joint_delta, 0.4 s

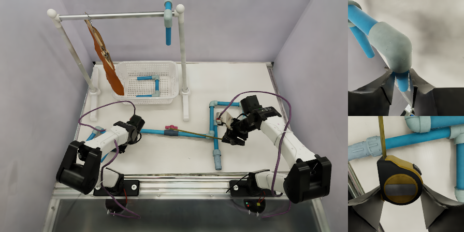R joints 12 71 53 -60 -24 -62, 206 -219 114, 8 43 -90, 98 -22 -2, 54. L joints -22 77 35 -48 -39 3, 178 352 58, 23 58 -78, -35 -70 -63, 21. Camera -164 49 967, 49 0 -87, 0 -100 0

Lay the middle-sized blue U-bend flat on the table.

R500500500500500500475 L507496484524465528479
